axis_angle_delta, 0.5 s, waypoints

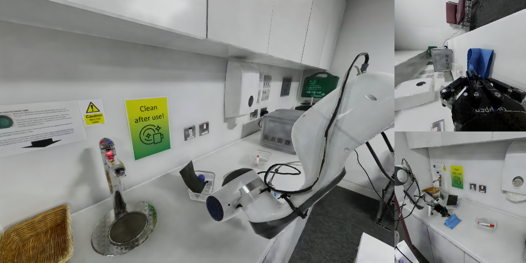R 501 21 55, 12 -95 -30, -4 30 -95, 9. Camera 227 584 497, 75 -58 -31, -62 -79 -1

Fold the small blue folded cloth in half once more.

position: -0.4 2.6 1.6; rotation: 0.99 0.08 -0.07 5.9; gripper: 3.6
